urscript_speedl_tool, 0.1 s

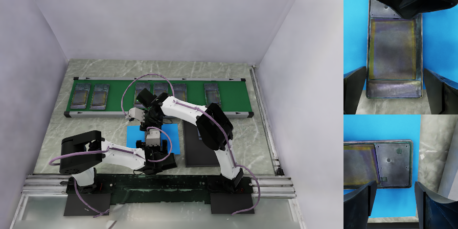R -53 920 449, -31 95 1, -2 -2 100, 57. L -60 937 343, -4 59 81, 100 1 5, 80. Camera 962, 3 87 49, 100 -3 0

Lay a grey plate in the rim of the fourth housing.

speedl(in_tool([0.020, 0.005, -0.004, -0.01, 0.02, -0.01]), a=5) # right
rq_move(88) # right
speedl(in_tool([0.000, 0.000, 0.000, 0.00, 0.00, 0.00]), a=5) # left
rq_move(71) # left
